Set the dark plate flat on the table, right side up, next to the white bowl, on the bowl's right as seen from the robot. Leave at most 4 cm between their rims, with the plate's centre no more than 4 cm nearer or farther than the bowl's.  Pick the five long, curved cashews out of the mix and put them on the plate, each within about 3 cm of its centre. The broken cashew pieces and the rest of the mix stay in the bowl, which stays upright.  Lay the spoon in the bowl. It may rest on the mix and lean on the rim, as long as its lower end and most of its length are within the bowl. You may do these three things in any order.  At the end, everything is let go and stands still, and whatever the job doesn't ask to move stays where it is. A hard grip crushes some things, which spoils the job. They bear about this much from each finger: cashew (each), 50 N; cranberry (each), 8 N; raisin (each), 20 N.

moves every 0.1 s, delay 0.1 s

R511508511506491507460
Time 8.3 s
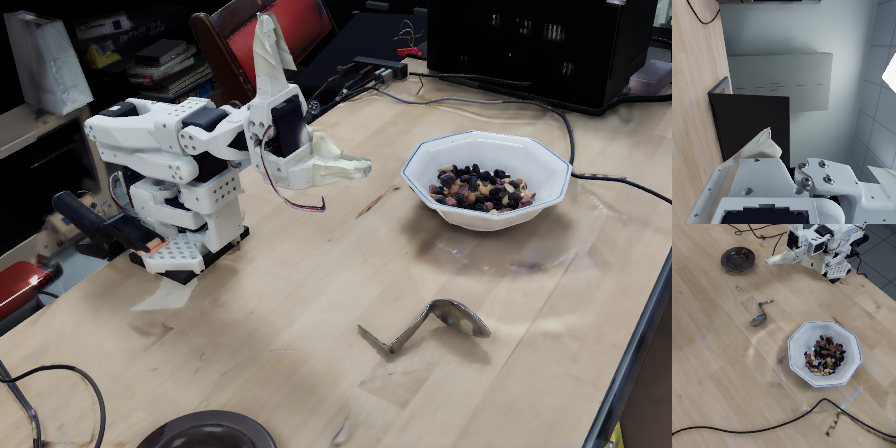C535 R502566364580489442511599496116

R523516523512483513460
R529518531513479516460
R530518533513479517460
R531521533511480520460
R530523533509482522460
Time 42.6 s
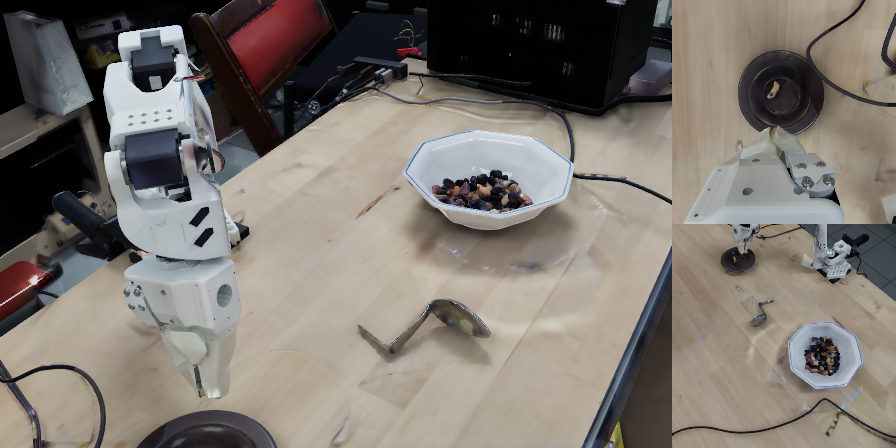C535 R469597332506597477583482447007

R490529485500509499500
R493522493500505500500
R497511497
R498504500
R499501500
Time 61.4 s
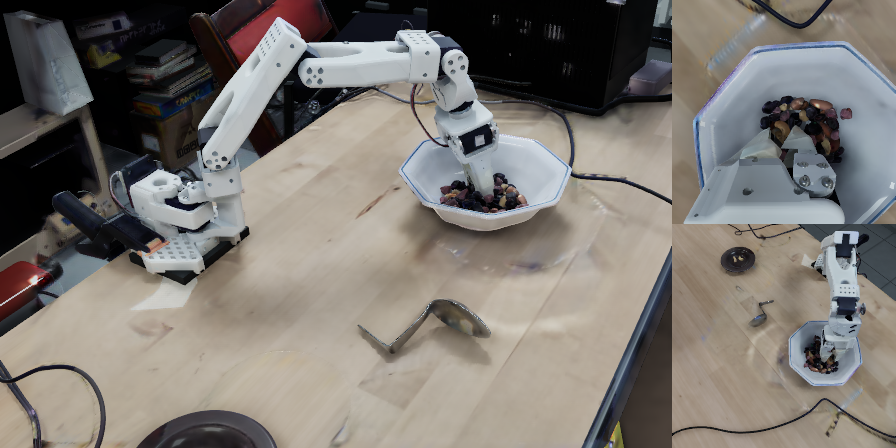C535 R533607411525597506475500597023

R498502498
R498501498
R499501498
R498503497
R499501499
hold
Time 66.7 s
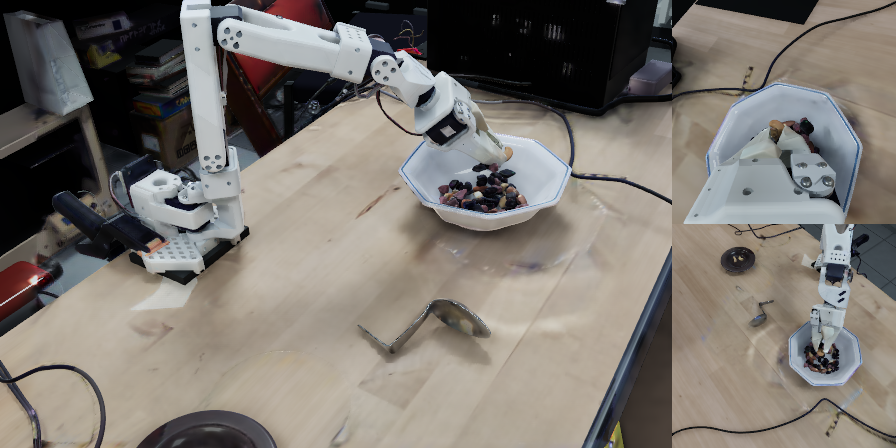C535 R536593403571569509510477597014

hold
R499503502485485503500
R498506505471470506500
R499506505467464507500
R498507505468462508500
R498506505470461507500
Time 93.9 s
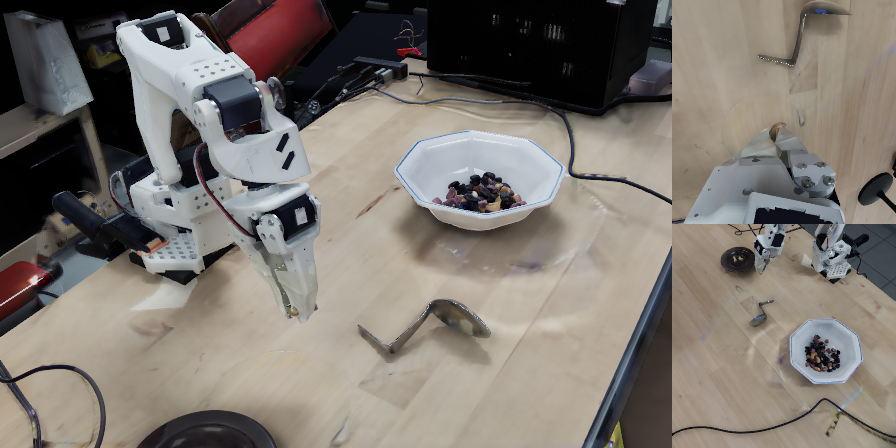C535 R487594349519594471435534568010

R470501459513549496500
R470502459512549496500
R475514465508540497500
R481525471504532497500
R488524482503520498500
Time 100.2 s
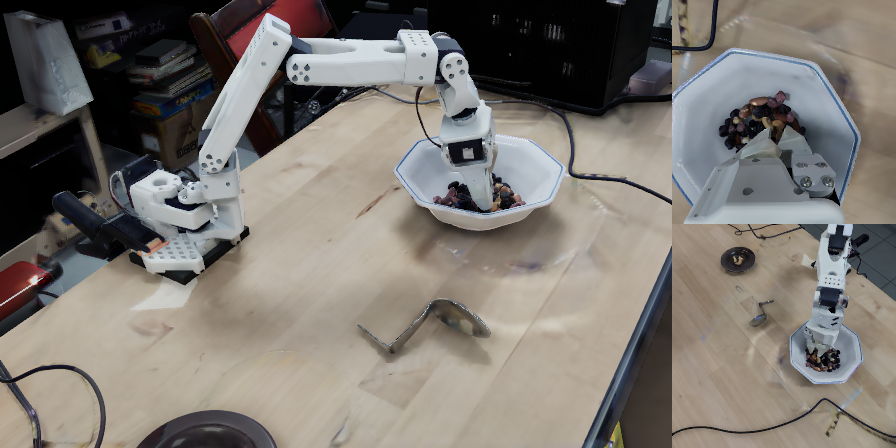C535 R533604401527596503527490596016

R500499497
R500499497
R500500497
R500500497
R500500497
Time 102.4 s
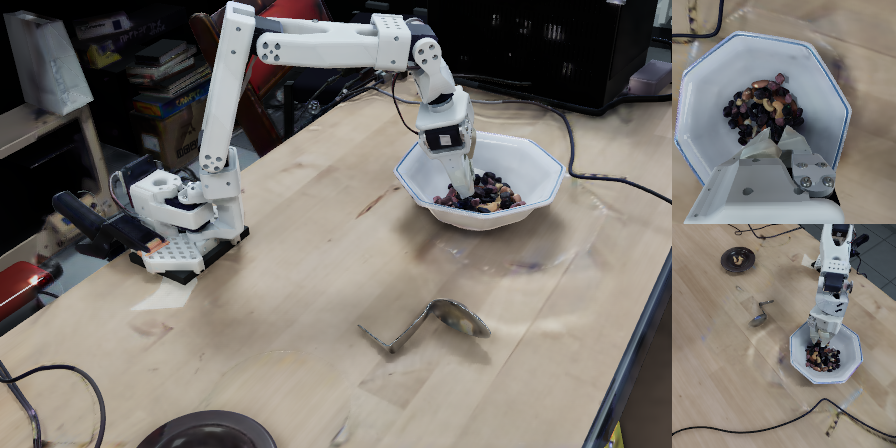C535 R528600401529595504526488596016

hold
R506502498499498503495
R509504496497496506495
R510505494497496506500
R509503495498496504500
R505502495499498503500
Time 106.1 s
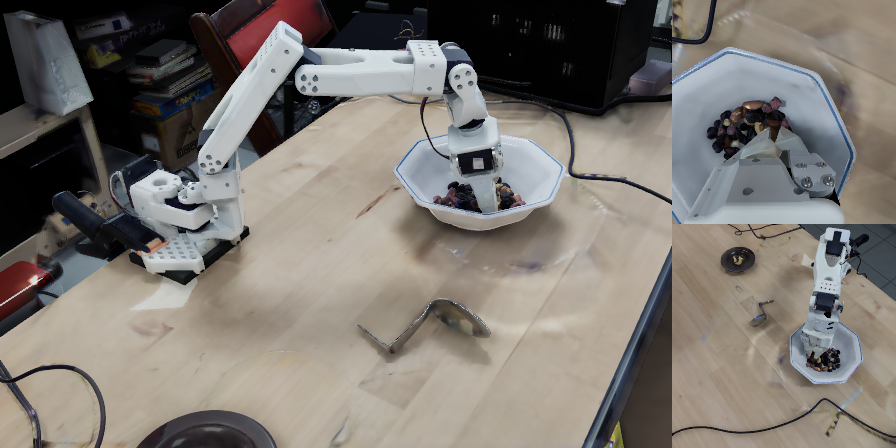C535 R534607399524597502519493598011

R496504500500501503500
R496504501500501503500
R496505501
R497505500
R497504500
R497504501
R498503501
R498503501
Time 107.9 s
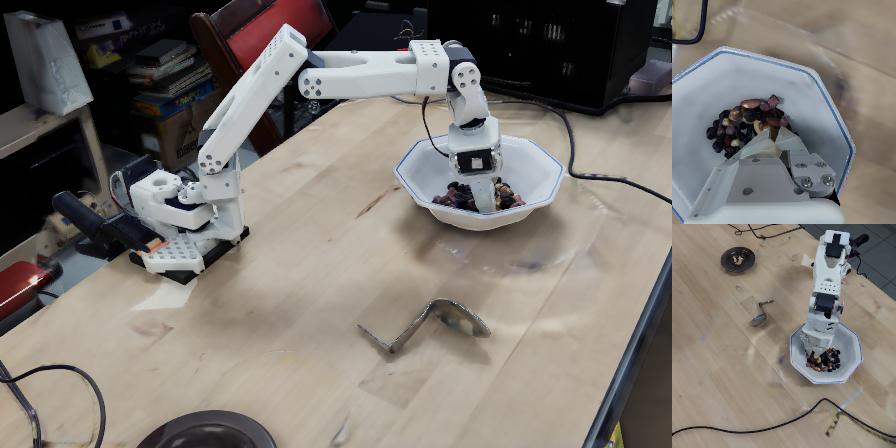C535 R532607399520598502521494598011

R494480512498481489500
R494482511497481489500
R496484509498485490500
R502485506499491491500
R506487504500496493500
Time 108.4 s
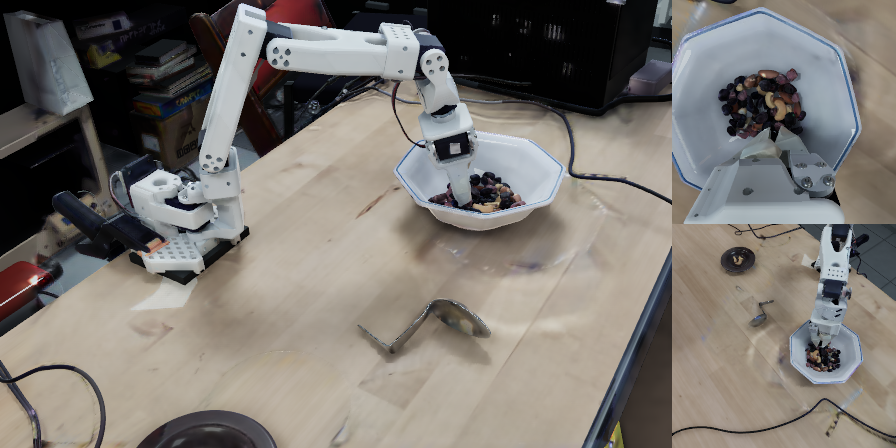C535 R527604402523597503500497600011

R508488502500498493500
R508488502500498493500
R508487502500498493500
R508487502501498493500
R506490502500499494500
R504494502500499496500
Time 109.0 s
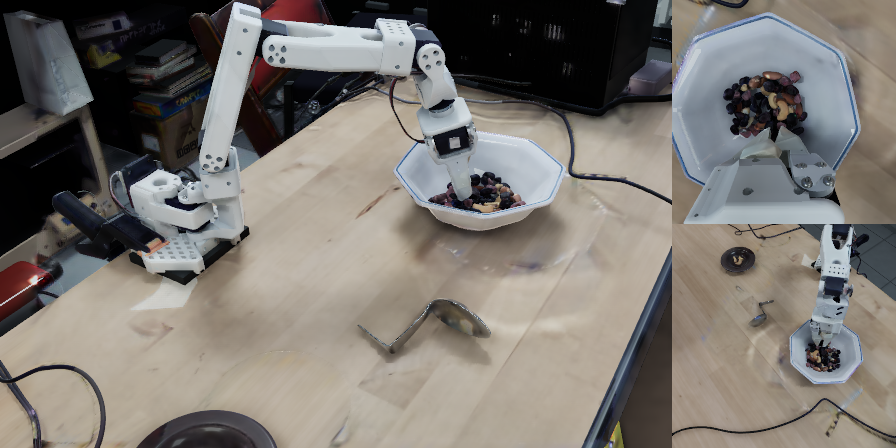C535 R527602402526596504498497600011

R502496501
R501498500
hold
hold
hold
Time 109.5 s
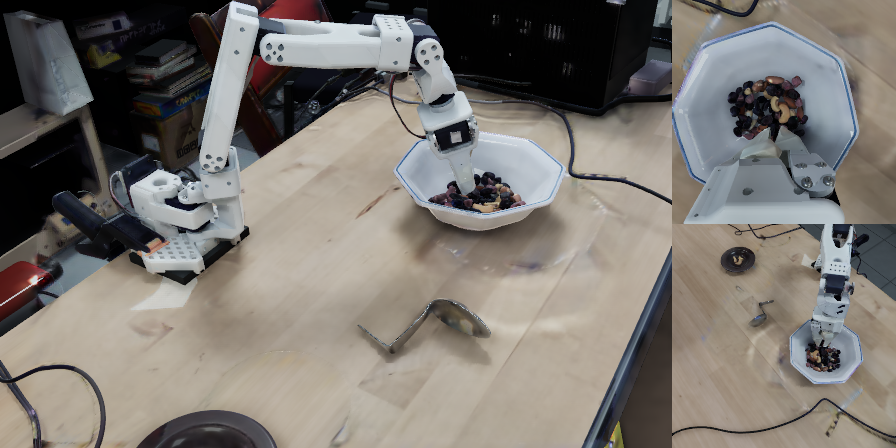C535 R528601402529596504497497600011

R505504495502511504505
R511508489505523508505
R507514491503518507500
R503513494501507502500
R500514497500503501500
R498515497500503502500
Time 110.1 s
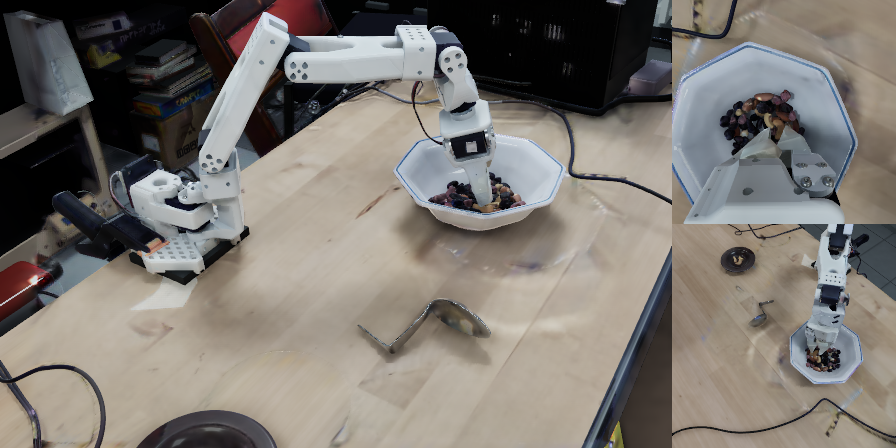C535 R532603401527596503513493599015

R497513497500503503500
R497511497500503503500
R497507497500503502500
R496506497500503503500
R496505497500503503500
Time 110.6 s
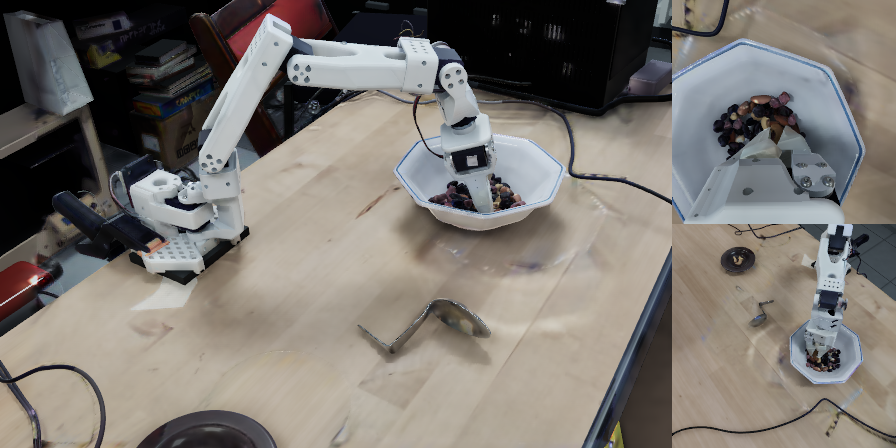C535 R533607401527596503514493599015

R497505497500503502500
R497505497500503503500
R496504497500502503500
R497504498
R498503498
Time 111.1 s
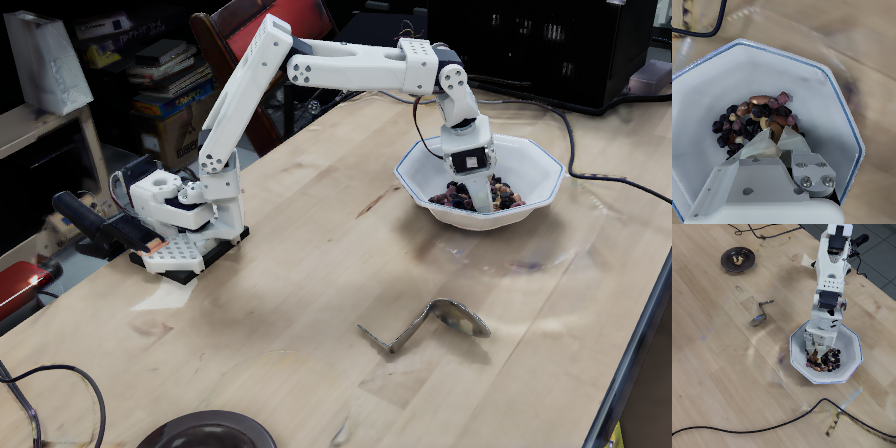C535 R533607401527596503515493599015

R498503499
R498502499
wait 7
R500500500
R500499499500499499500
R500499499500499499495
R499500499500499500495
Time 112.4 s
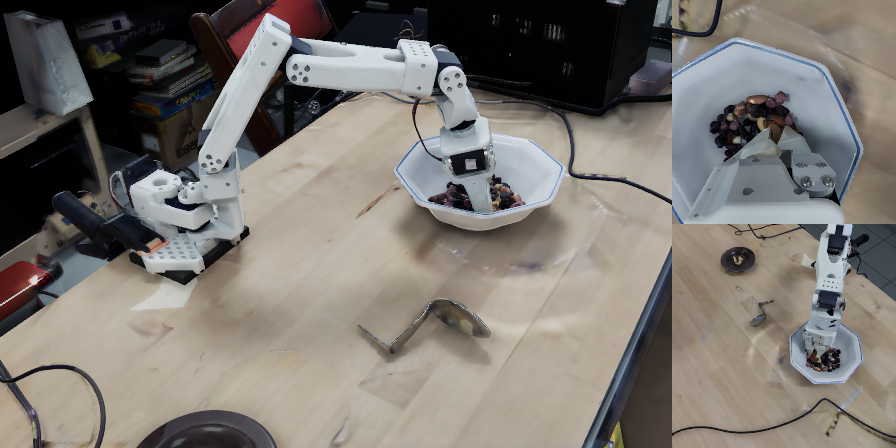C535 R532607400527596503516493598014

R500499500500499500495
hold
hold
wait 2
R501499500500499499495
R501499500500499499495
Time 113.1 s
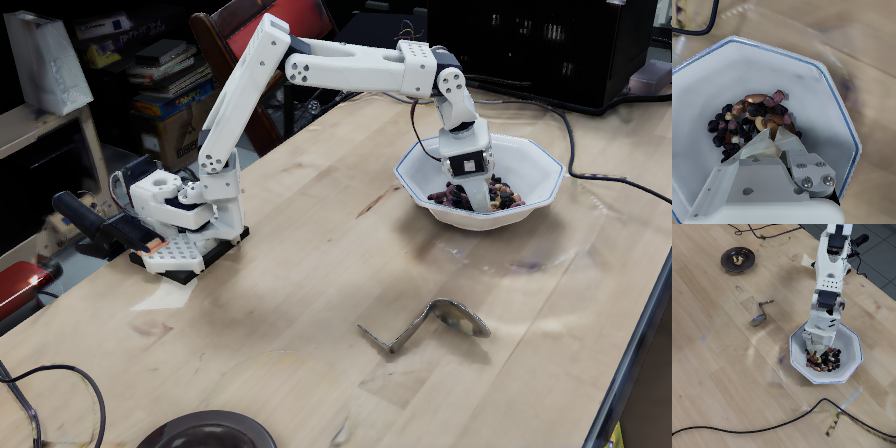C535 R532607400527596503516493598009

R500500500500500500495
R500500501500499500506
hold
hold
hold
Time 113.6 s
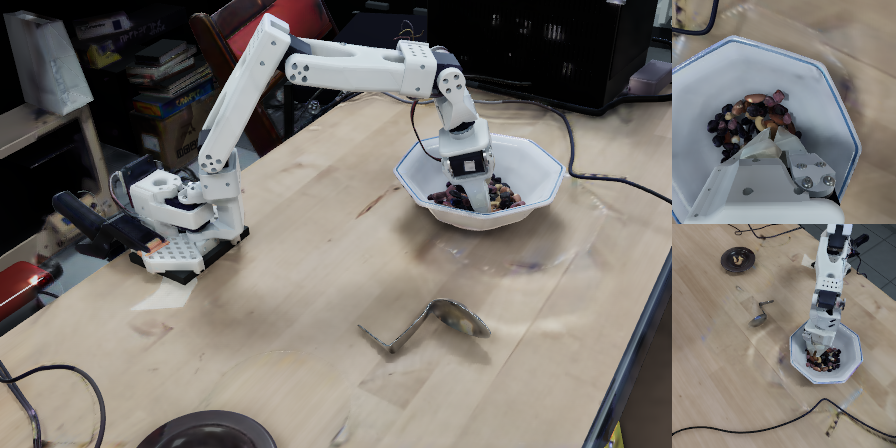C535 R532607400527596503516493599009

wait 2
R501498500
R503497500
R504490499
R504484498
R505478498
R505476497500501498500
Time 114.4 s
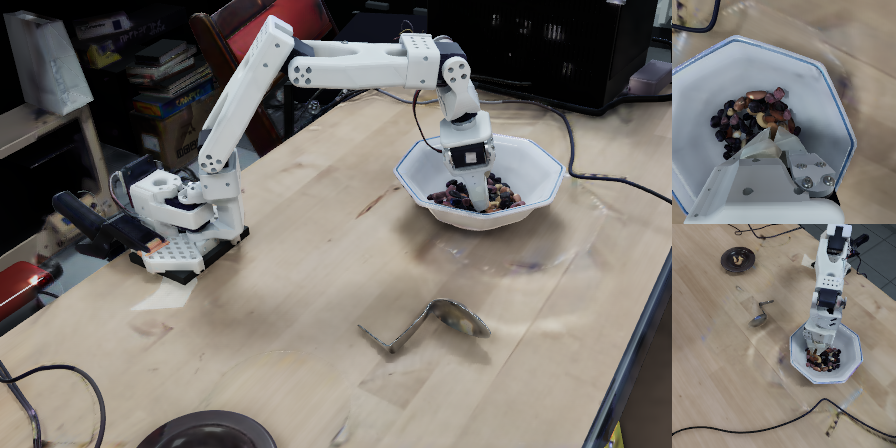C535 R532604400523597502515494599009

R505479496
R506483497500501497500
R504489498500501497500
R504494499500500496500
R503496499500500497500
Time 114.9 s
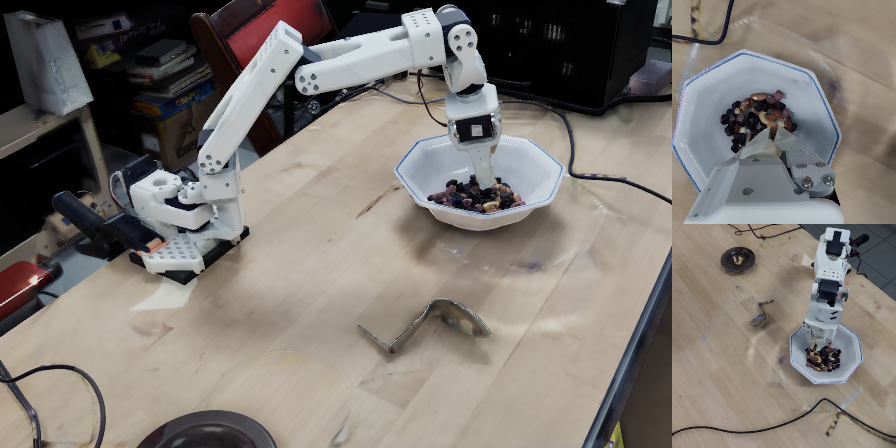C535 R532598399522598502515495599009

R503496499
R504495499500501497500
R504495499500501497500
R503496499500501497500
R501498499
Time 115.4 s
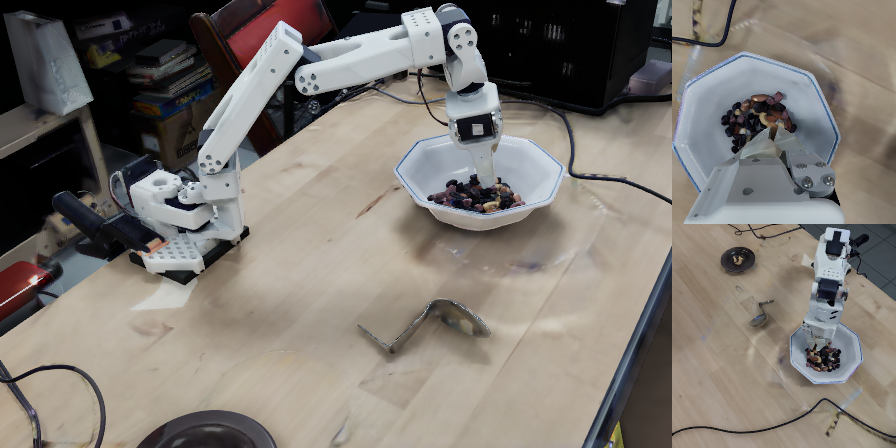C535 R533598399523597502515494599009

hold
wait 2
R493488491499500498500
R485476482498500497500
R471484467497500500500
R460499457495500504500
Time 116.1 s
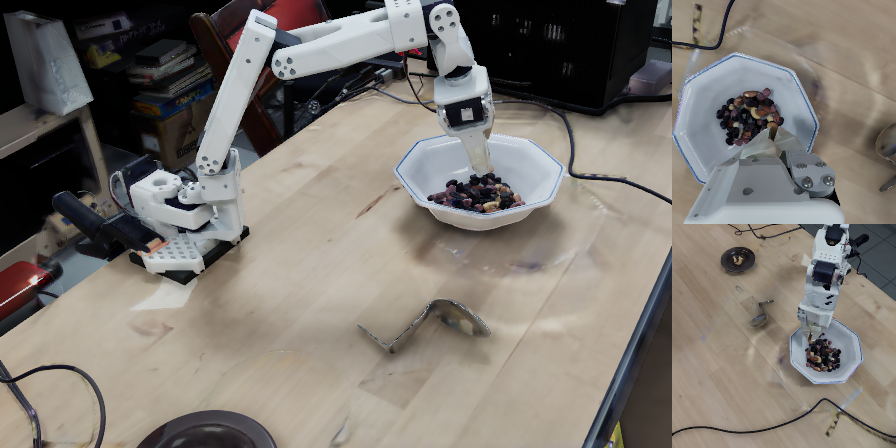C535 R529591393527596500516495599009

R454506452495501505500
R454506452495501505500
R454506452495501506500
R455505452495501507500
R455505453497501507500
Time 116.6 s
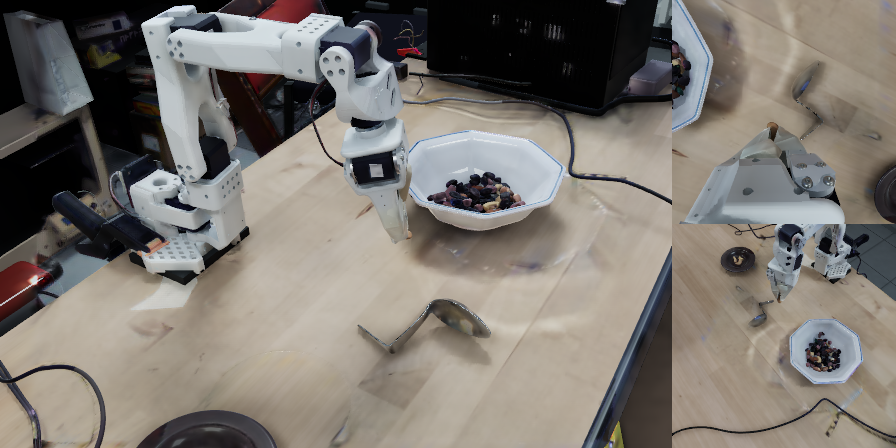C535 R506592367519598491516506598009

R455505453498501508500
R455504453499501508500
R456504453500501507500
R458505454500501506500
R459506455501501505500
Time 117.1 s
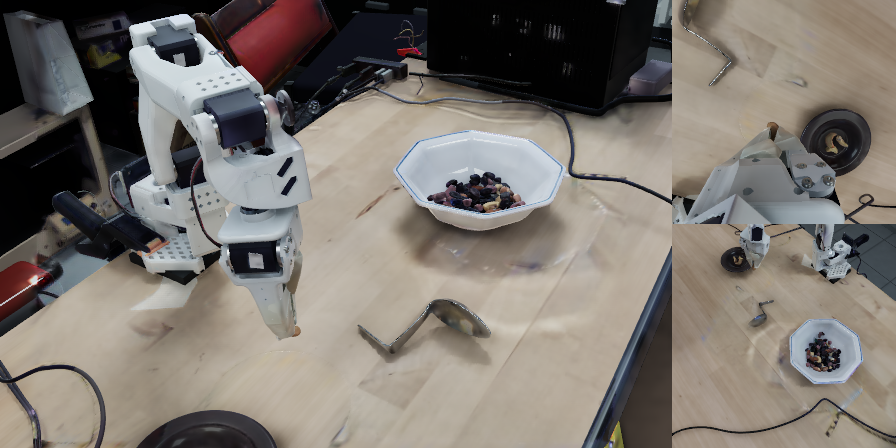C535 R483594342508599486517512598009

R470517465500500503500
R479527474
R489527487501500501500
R494521495
R499512499
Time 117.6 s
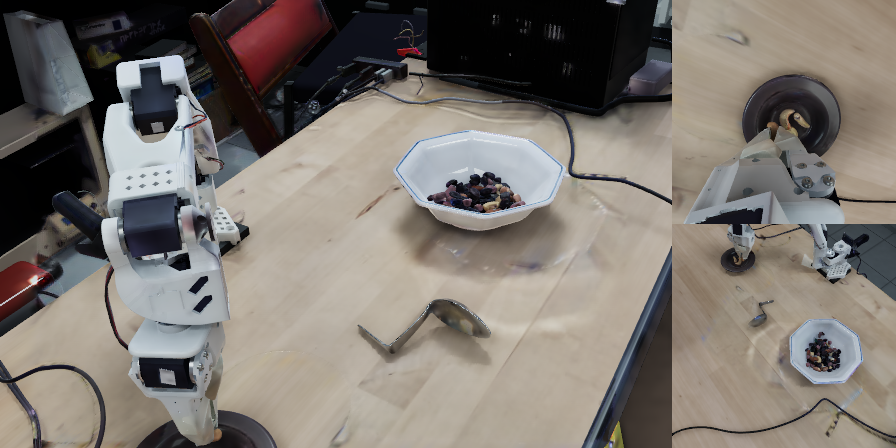C535 R470604328504599486518513598009

R499507502503499501500
R500502501
R500502501
hold
hold
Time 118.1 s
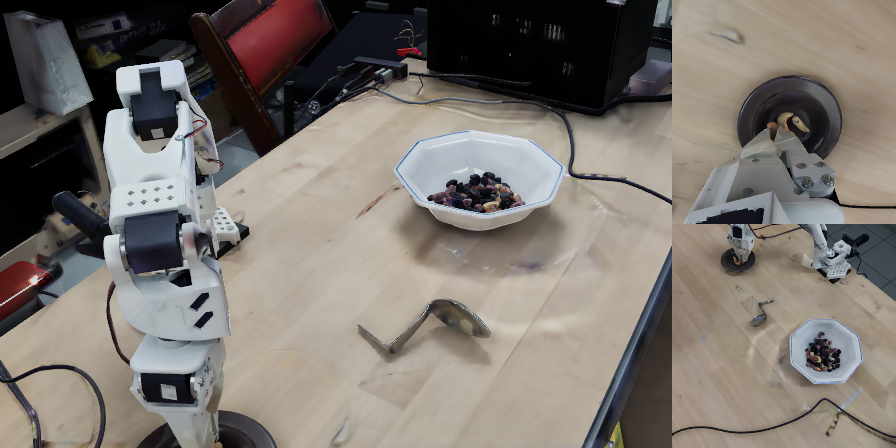C535 R470606328503599487517512598009

hold
hold
hold
R500500500500500500514
R500500501500500500510
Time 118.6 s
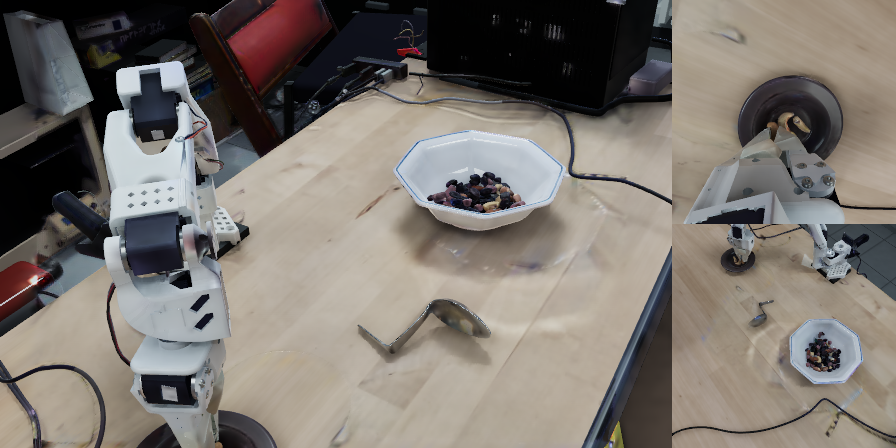C535 R470606328503599488517511598010

R500501501500500500506
hold
hold
hold
R508484509500498500500
R516468517500496499500
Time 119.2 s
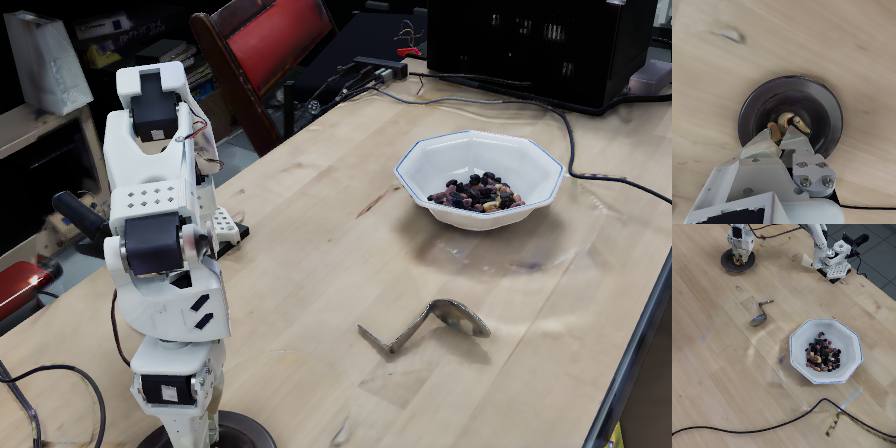C535 R470605329503599488517511598019

R531472531497492498500
R542486544497489496500
R546495553499487496495
R546497554500487495495
R546498555501486495495
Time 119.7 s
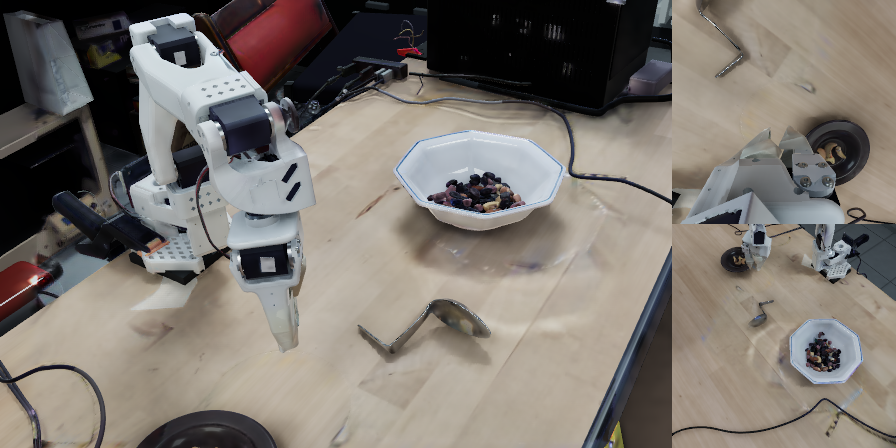C535 R488596348510599487499513599016

R546497555502486495500
R546497555503486495500
R546497556503486496500
R547496555503486496500
R547496555503486496500
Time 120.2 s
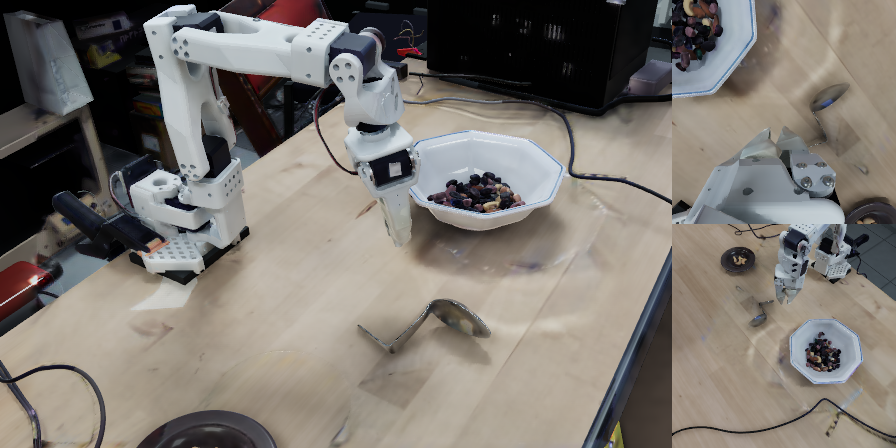C535 R512594377520598495475510596013

R545497554502487496500
R544498554502487496500
R535512542502491496500
R528524533502493495500
R515526520501496498500
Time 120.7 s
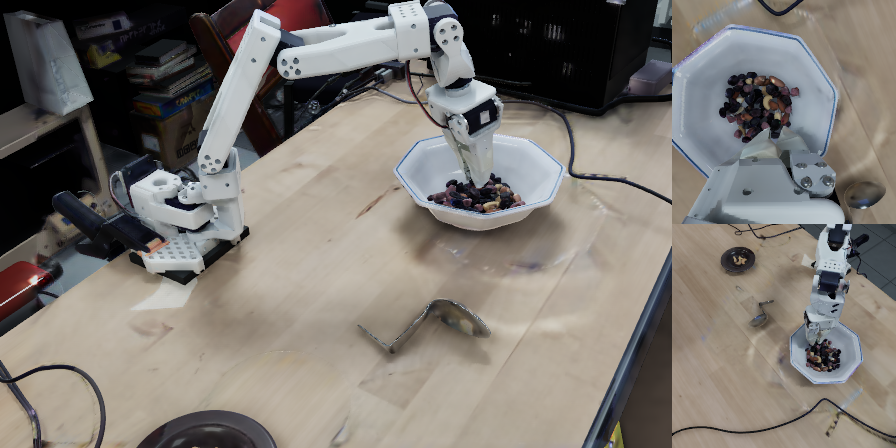C535 R532598400524597503456509589013

R507521511
R502512505
R499506504
R500501504
R500501503
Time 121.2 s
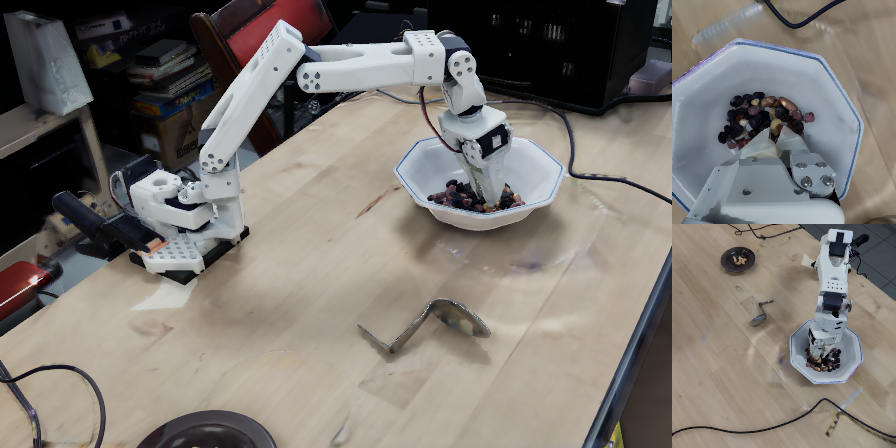C535 R535605403525597504453509588013

R501500503
R500500503
R500500502
hold
hold
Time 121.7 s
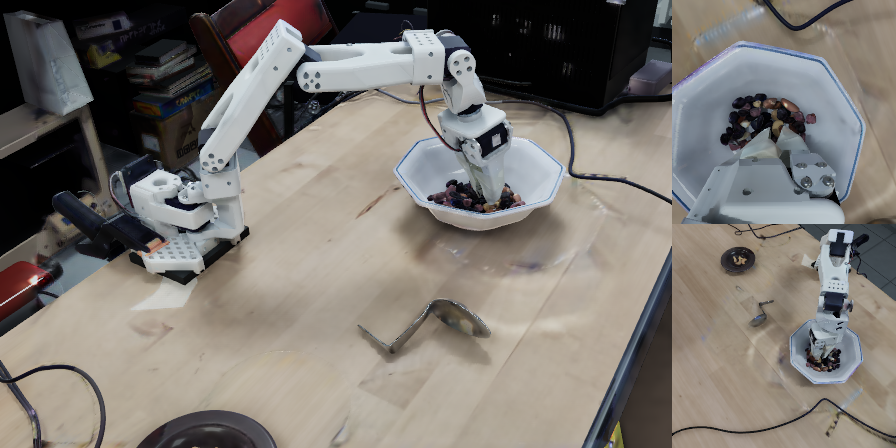C535 R535605404526596504454509588013

hold
R500504499
R500507498500501501500
R500508497
R499508496
R498509496
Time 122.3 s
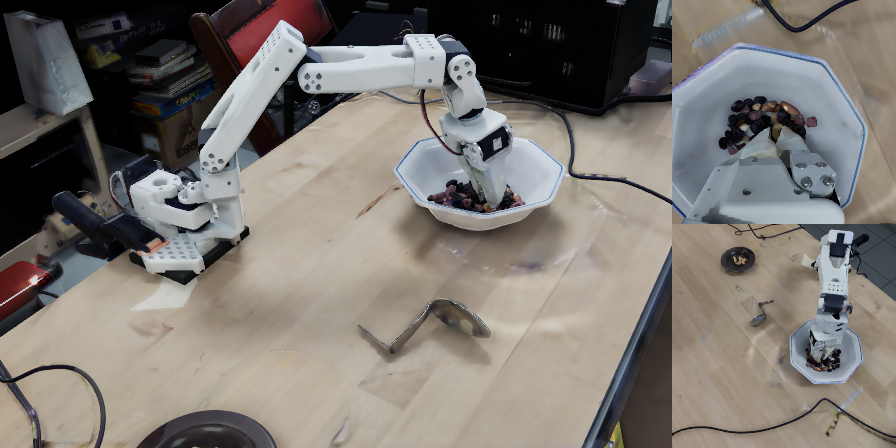C535 R536606404527596504454509588013

R497510498
R496509498
R496507498500501503500
R495506497500501503500
R496505497499501503500
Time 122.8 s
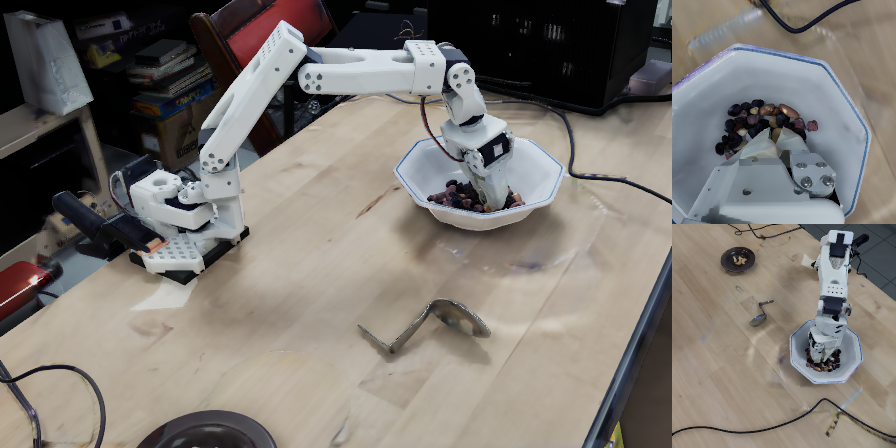C535 R536607404529596504454510588013

R495506497499500504500
R496505498499500503500
R497504498
R497504498
R497504498
R498503499
R498503499
R498503499
R498502499
R499502499
R499502499
R499501499
R500500500497488500500
R501498500493476498500
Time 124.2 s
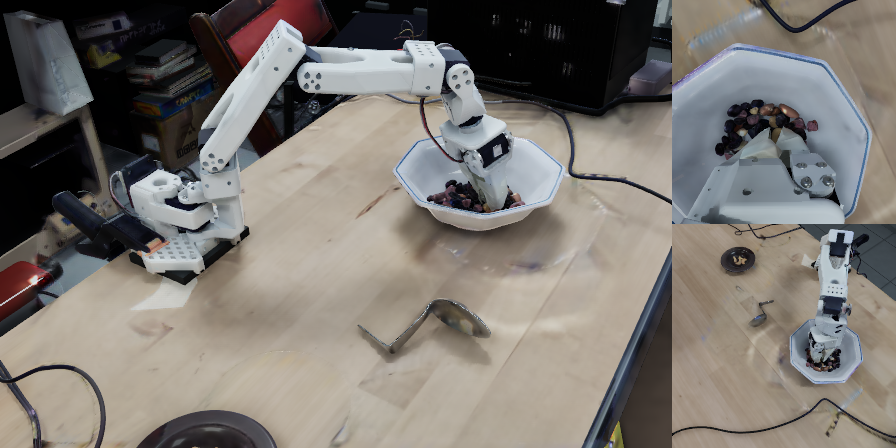C535 R536607404529596504452511587013

R499499499502507499505
R498500498512543500505
R501499500502507499496
R504497501489460497500
R504496501495481497500
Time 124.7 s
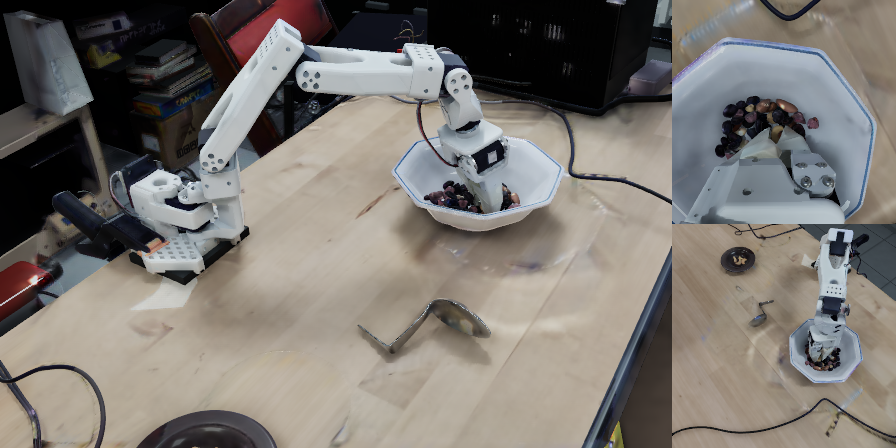C535 R535609403527596504451510586013

R503496501505517497500
R504494501505516497500
R504494502502504497500
R504494502501500497500
R504494502501500496500
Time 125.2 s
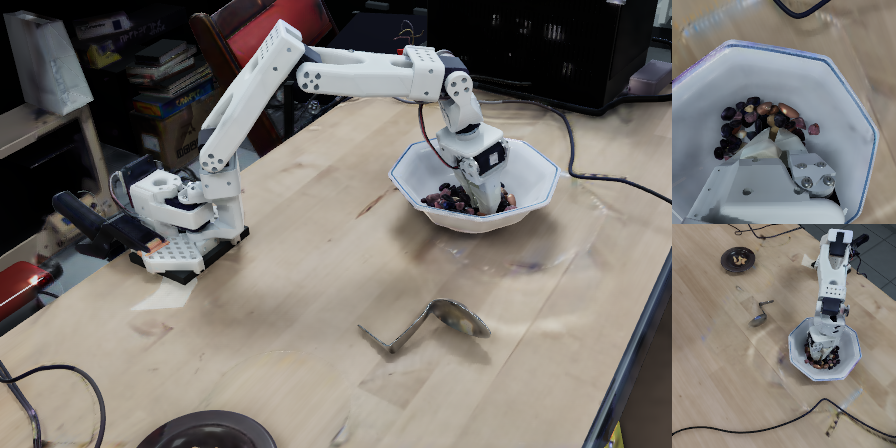C535 R535609403526596504454509588010

R504494502501500496500
R504494502501500496500
R504495501501500497500
R503495501
R503495501
R503496501
R502497501
R502498501
R501498501
R501498501
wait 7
R500500500500500500495
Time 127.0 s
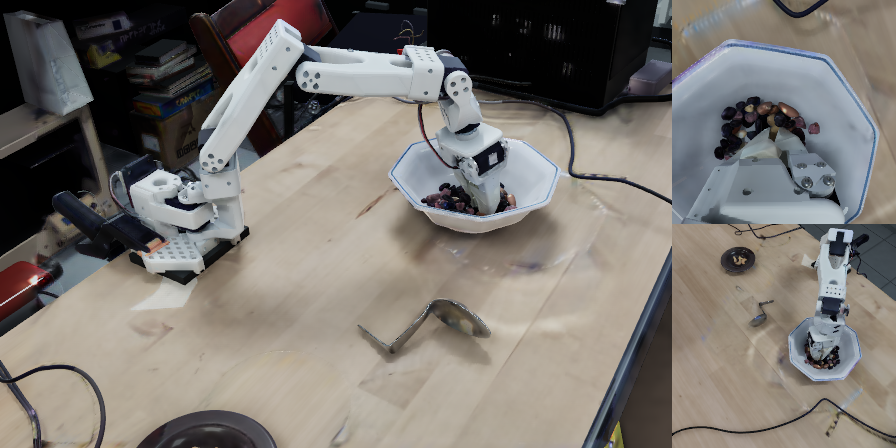C535 R534609403526596504454509588010

R500500500500500500495
R500500500500500500495
R500500500500500500495
R500500500500500500495
R500500500500500500506
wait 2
